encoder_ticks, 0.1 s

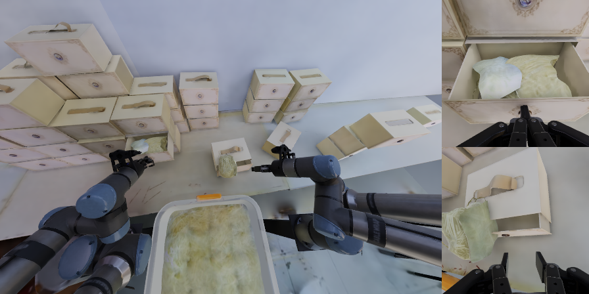R joints -27 -66 -150 -20 89 57, 299 -207 168, 28 48 -83, 15 -88 -46, 42. L joints -94 -59 -155 -9 98 -8, 359 352 208, 72 8 -69, 11 -99 0, 0. Camera 89 17 785, 49 -6 -87, -5 -100 4
1736,1298,342,1815,3056,2698,42,976,1371,280,1944,3161,1959,0

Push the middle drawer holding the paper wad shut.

1736,1298,342,1815,3056,2698,42,987,1310,300,1992,3157,1962,0
